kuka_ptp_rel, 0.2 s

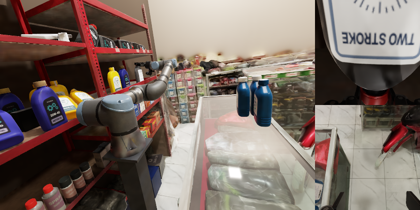R joints -72 -54 -113 -76 81 15, 381 -453 255, 47 -2 -88, 1 -100 2, 88. L joints 87 2 -26 -59 15 82, 910 738 210, 8 96 25, -100 8 0, 39. Camera -464 40 178, 89 36 -27, 32 -93 -16

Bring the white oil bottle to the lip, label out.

R: GRIP(87.6)
L: PTP_REL {A1 -0.01, A2 0.07, A3 0.14, A4 -0.33, A5 -0.02, A6 0.13}
L: GRIP(0.4)
